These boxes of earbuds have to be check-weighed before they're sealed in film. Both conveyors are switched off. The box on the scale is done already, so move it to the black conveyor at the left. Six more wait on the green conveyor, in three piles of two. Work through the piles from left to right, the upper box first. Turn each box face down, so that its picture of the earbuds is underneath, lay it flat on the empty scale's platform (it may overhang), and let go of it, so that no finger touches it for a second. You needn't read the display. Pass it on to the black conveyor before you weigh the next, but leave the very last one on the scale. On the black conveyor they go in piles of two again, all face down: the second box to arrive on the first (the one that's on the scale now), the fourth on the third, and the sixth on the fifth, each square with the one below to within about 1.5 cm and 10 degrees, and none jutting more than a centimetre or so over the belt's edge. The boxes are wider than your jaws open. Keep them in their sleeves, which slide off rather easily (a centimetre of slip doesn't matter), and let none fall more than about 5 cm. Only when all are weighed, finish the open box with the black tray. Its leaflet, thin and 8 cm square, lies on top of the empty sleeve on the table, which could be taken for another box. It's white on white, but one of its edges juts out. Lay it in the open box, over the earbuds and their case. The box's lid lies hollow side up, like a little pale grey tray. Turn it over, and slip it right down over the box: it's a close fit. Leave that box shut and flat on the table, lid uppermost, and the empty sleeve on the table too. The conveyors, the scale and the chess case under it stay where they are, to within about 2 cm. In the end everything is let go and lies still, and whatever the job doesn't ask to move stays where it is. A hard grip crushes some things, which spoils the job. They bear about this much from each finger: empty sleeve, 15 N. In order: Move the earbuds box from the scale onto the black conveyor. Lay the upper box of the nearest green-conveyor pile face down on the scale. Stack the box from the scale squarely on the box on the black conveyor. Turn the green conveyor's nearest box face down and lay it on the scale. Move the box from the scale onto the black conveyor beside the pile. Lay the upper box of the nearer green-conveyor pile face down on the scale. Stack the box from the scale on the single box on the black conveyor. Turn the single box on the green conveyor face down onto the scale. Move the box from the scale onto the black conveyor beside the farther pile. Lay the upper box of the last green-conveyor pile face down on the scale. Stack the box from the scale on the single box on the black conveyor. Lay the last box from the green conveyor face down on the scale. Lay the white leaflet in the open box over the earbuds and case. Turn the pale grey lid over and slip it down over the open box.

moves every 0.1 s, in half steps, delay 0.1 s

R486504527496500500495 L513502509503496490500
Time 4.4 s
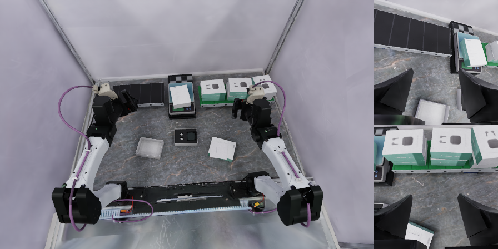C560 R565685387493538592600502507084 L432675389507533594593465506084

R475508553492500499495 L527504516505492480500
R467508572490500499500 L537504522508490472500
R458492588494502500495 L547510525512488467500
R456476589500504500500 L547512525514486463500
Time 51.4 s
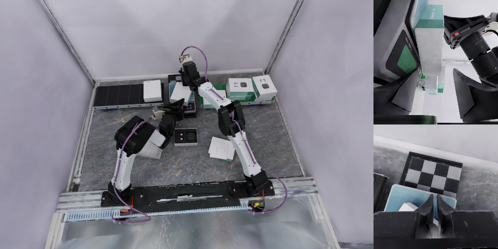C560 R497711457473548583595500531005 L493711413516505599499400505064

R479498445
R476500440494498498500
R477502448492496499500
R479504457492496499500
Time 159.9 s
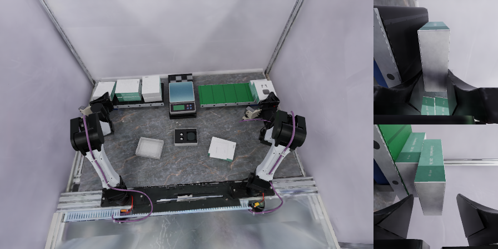C560 R608705415490501599499400501080 L387711427462516591499401517036

R493508512 L504498500
R493506512
R493504512
R493504512
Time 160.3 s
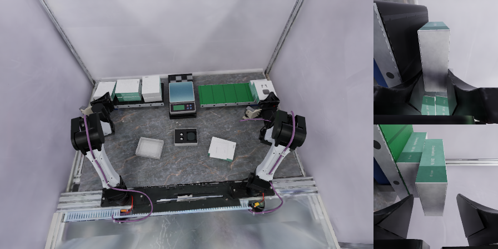C560 R608706416490503599500400502080 L388711427463515591499401516036

R493504510
R498504506
R500506502
R502506500
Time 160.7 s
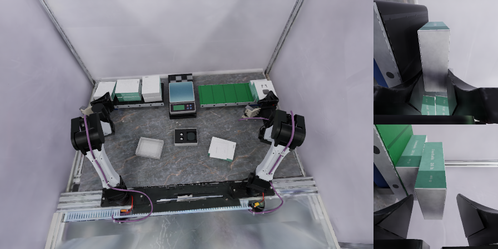C560 R607706417490503599500400503080 L388711427463515591499401516036

R500504500
hold
hold
hold
hold
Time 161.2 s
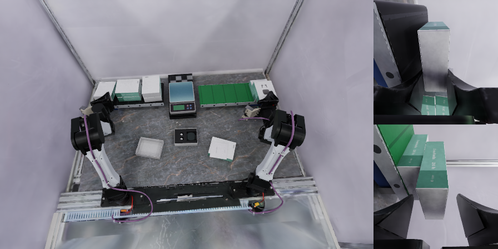C560 R607706417490503599500400503080 L388711427463515591499401516036

hold
hold
R500500500500500500460 L500502500
R500500500500500500460 L502504500498500500490
R500500500500500500460 L504504500
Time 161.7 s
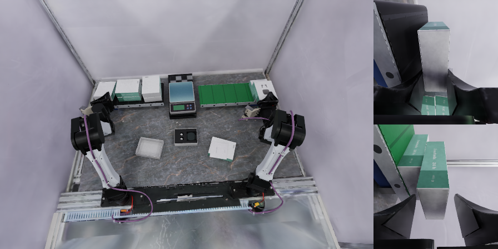C560 R607706417490503599500400503056 L388711427463515592499401516036

R500500500500500500460 L502504500
R500500500500500500462 L502504500498500500518
R500498500502500500464 L502504500498500500518
R500498500500500500465 L502506500498500500517
